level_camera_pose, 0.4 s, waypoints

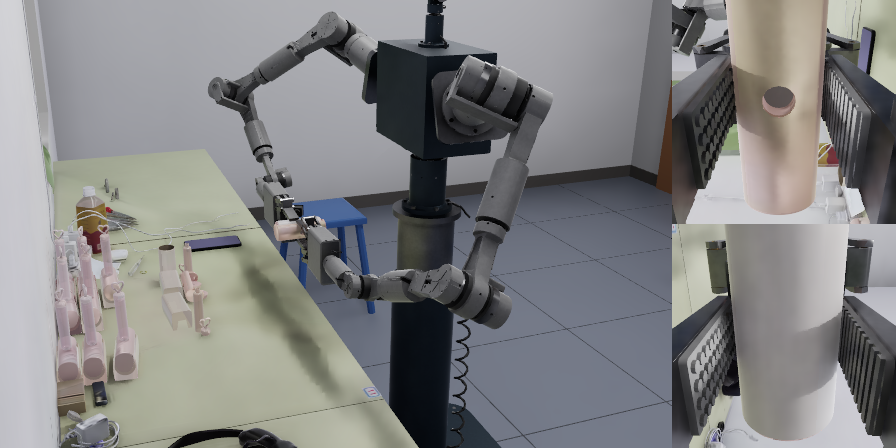R -100 634 1711, 32 2 -95, 0 -100 -2, 41. L -76 634 1683, -33 1 94, 0 100 -1, 35. Base. Camera 846, 0 34 94, 100 0 0
R475658678532502405500400498041 L481659671467501594500600499035 B500500500

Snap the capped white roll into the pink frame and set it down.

R475659677532502405500400498031 L481658671467501594500600499024
